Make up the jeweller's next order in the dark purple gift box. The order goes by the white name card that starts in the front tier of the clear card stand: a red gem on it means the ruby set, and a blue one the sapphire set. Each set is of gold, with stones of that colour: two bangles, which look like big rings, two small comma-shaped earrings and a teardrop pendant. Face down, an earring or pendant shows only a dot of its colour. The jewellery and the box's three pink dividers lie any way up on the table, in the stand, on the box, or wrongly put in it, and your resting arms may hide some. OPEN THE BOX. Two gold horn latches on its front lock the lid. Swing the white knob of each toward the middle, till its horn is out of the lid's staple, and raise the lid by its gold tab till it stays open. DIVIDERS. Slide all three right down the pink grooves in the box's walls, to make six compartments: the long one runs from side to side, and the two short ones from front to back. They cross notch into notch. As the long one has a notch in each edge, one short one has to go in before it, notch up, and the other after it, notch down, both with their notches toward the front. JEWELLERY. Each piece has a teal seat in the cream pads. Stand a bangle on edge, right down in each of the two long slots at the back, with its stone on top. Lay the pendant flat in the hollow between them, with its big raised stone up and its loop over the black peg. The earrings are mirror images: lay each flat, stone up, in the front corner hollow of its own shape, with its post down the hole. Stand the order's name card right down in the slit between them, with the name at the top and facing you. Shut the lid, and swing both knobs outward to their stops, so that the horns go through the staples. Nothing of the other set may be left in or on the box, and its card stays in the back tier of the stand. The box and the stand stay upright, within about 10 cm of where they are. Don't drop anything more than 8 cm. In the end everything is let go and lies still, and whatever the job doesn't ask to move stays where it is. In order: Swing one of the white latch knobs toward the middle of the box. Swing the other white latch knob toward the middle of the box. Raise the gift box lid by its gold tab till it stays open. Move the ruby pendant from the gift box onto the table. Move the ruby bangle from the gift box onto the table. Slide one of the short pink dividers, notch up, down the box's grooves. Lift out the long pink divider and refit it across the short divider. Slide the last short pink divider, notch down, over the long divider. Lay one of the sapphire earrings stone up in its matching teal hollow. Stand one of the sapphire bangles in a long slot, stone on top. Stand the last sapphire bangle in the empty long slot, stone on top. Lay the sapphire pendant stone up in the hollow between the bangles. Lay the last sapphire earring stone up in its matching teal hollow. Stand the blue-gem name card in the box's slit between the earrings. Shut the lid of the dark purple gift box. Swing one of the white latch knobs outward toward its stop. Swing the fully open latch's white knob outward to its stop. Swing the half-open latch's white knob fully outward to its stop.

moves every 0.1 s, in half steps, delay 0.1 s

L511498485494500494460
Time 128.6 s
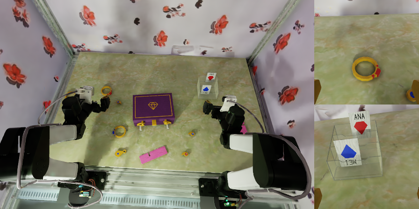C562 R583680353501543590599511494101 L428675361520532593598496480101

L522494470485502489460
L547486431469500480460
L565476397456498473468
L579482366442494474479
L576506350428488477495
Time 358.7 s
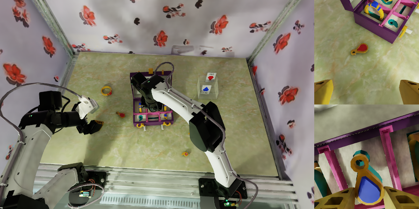C562 R500687347499599514597504478028 L442661323559569543560498420073

R500504500
R500504500
R500504500
R500504500
R500504500
R500504500
R500504500
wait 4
R500504500
R498506502
R498506502
R498508504
R498508504
R498506504
R498508502
R498508504
R498508502
R498510502
R498514502498500498500
R500518500
R500518500496500498500
R500514500
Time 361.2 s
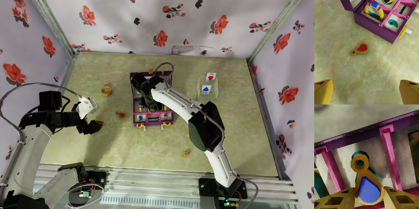C562 R500688347500599513597503478028 L442661323559569543560498420073

R500512500
R498510500498500498500
R498508500
R498506500
R498504500
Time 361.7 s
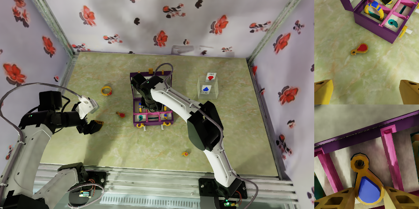C562 R500689347500599512597503478028 L442661323559569543560498420073

R498504500
R498504500
hold
hold
hold
hold
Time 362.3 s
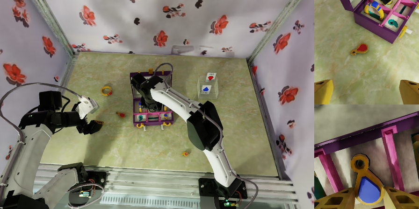C562 R500689347500599512597502478028 L442661323559569543560498420073

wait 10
R500502498500498500514
R500504498500498500507
R502504498
R502504496
R502504496
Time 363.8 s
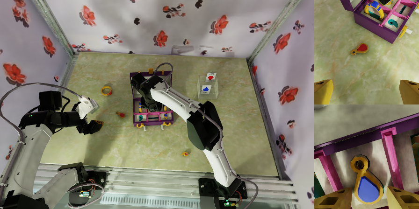C562 R500689347501599513597502478036 L442661323559569543560498420073

R502504496
R502504496
R500504496
R500504496
R500492496
R502480496
R507456491
R511434491498500500500
R540420469494504500500
R571414451492506501500
R609408424488510501500
R632386415490514505500
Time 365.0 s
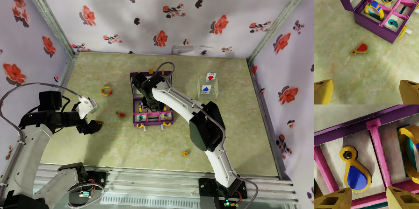C562 R505687343503600508597499477035 L442661323559569543560498420073

R634398414493516509500
R630426413493514509500
R624482409490512507500
R618522412491510509500
R605538424495510512500
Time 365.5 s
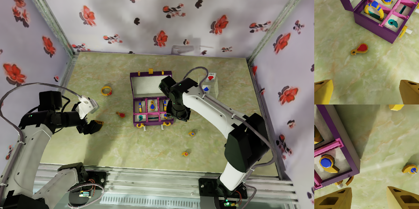C562 R532680325504600498594495467035 L442661323559569543560498420073

R592538441501510516500
R560518470509506517500
R537504485511504515500
R510488503513500513500
R499480508513500511500
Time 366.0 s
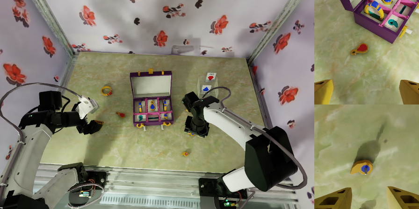C562 R550691312502599490592494461035 L442661323559569543560498420073

R497474508513500509500
R498474506511500509500
R498474502511500507500
R500472502509502507500
R500476502508502505500
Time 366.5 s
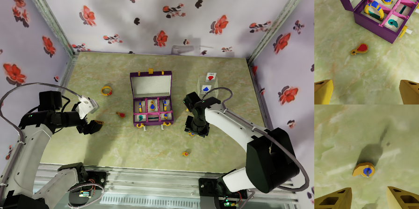C562 R550690313500600493592497462035 L442661323559569543560498420073

R500484500
R500494498
R502500496
hold
R502500496
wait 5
R502506498 L512490503497494490460
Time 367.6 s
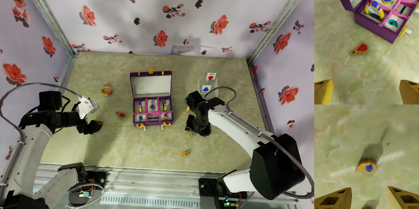C562 R550688313498600496592501461035 L442661323559569543560498420073

R502512500 L527480508493490480460
R502526504500498502500 L556454522479480453479
R501538510 L581428538471472428500
R499544516 L600404555458468409500
R494544523506498504500 L609388565447470399500
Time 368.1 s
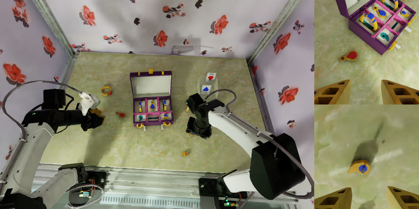C562 R551691311498600494592499461035 L448658325567563540566474430033

R492538523506498502500 L611390566435480400500
R491534521 L611396564427488401500
R493524521 L610414558417500410500
R493520517 L610424552414510416500
R493516515 L606428551413522428500
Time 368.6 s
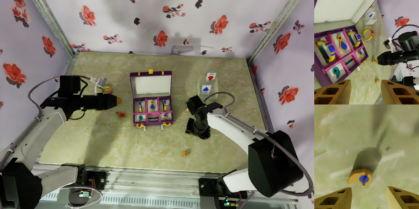C562 R551695312497600496592501461035 L466648337589536527543415469033

R495516512 L600430547413530438500
R495516512 L579432535435530452500
R495516512 L558440520451528465500
R495512510500498502465 L532450506476522478500
R497506508500498502465 L520460501493516484500
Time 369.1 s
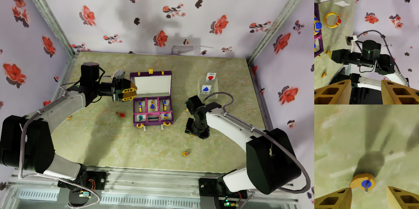C562 R551697313497600496592501461024 L482644346599515504514402516033

R498502506502498502487 L512472497503510490500
R498500504 L510480497505508492500
L510486497508508493500
L510488495508508495500
L508494497508506497500
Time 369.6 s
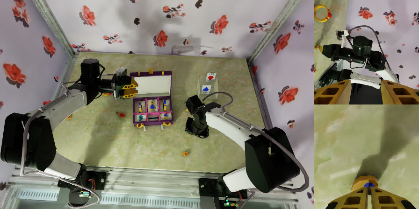C562 R550697314497600497593502462002 L483640346599510500510402520033

L504496500506504498500
R502490498 L502496502506502498500
R502480498 L502494502506500500500
R498460500500500502499 L500496502
R496438502502498504499
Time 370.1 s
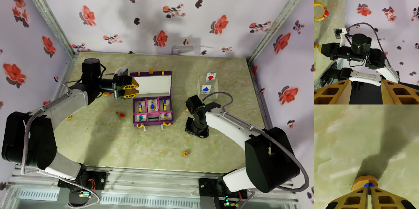C562 R550697314496600497593502462002 L484640346600509498509402517033

R475416514516490521499
R457404521527480538499
R434390531542468555499
R417384542555456566499
R401380551569446571499
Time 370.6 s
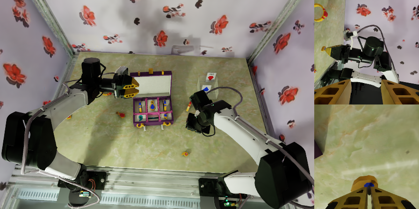C562 R544685318479597508593522472002 L484639346600509498509402515033

R395380553577440573499
R392378556587434568499
R388370562597432565499
R388370564607432561499
R390370564612432558499
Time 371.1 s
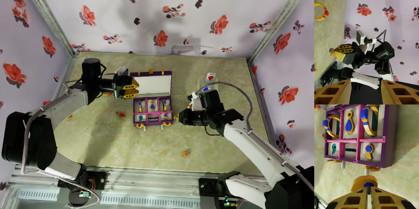C562 R526670328438573528578559519002 L484640346600509498509402517033

R390372558618430554499
R388378554622430552499
R391384546626430547499
R394380537631430545499
R398374525635432541499
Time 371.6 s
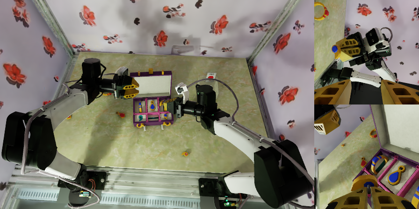C562 R508659341411534530544550574002 L484640346600509498509402517033

R401360523637436540499
R421362512621448536499
R442382498600458529499
R465412482570472519499
R477438482547482515499
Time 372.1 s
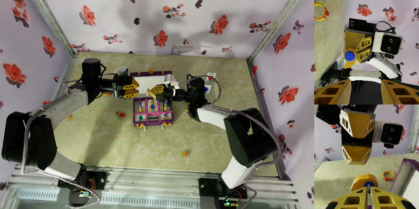C562 R493645348401505512512503599002 L484640346600509498509402517033

R483454481531488510499
R483464485521490509499
R483468487517492507499
R483470489514494505499
R487474491512496505499
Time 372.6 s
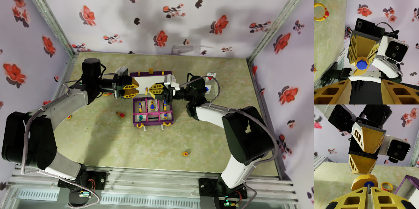C562 R491640346400500507507491599002 L484640346600509498509402517033

R494482496508498503499
R498488500
R500494500
hold
hold
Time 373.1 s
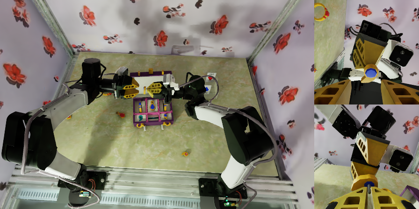C562 R490637345400498505506486599002 L484640346600509498509402517033

hold
L504496500502502498500
L510494499504504498500
L518492499506506498500
L526492500506508498500
L530496500506506498500
L530504502
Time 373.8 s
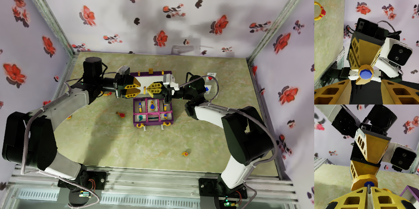C562 R490637345400498505506486599002 L486638345600509496509401514033

L524512504
L521518507
L515520507
L513522507
L512522505
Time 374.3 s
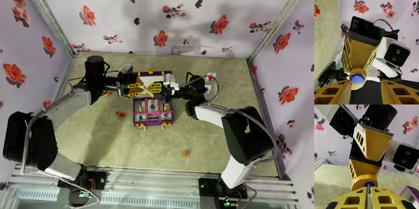C562 R490637345400498506506486599002 L489636345600508496508401513033

L512522505
L512524503
L512524503
L512524503
R496502496 L510522501
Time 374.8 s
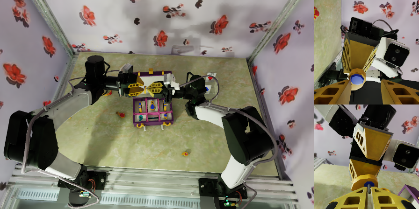C562 R491637346400498506507486599002 L489636346600507496508401512033

R496500494 L508522499
R496500494 L508522499494500502500
R494500494 L508522499494500502500
R494500494 L502522502494500502500
R496500494 L496522506
R496500494 L491520509494502500500
R493500492 L485520511494504500500
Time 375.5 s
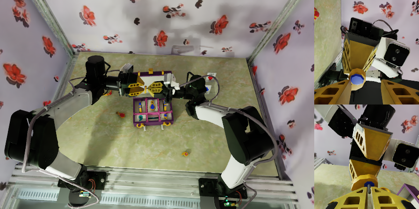C562 R491637346400498507507487599002 L490636346600507496508401511032

R495498492 L483518511496504498500
R496496494 L485514509496506498500
L486506503496506498500
R506498504 L486500501496506498500
R506496506 L484498499494504498500
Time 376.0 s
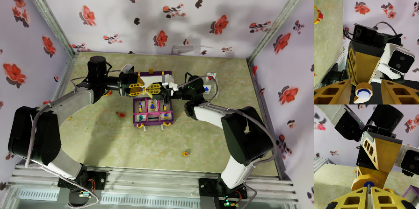C562 R489638344400498504505487599002 L490639348600508495508401511032

R506496506 L484500497494504498500
R506498504 L490502495494506498500
R504496502 L499502492494506498500
R504496502 L511502491496506498500
R504496502 L520502493
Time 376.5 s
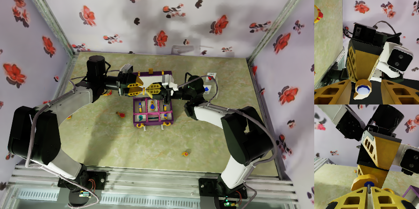C562 R489638344400498504505487599002 L488639348600507494508401512032

R504498502 L520502495
R502498502 L520502495
R502498502 L514502497
L508504499
L506506500
